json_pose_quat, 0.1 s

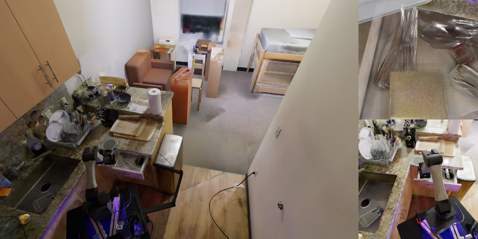R 439 -145 -80, 50 -42 -76, -46 -87 17, 56. Camera -786 -352 1499, 67 -29 -68, -40 -92 0
{"arm": {"position": [0.439, -0.145, -0.080], "rotation": [0.160, 0.918, -0.199, 0.305], "gripper": 0.056}}

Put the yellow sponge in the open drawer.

{"arm": {"position": [0.457, -0.154, -0.078], "rotation": [0.168, 0.901, -0.204, 0.345], "gripper": 0.045}}
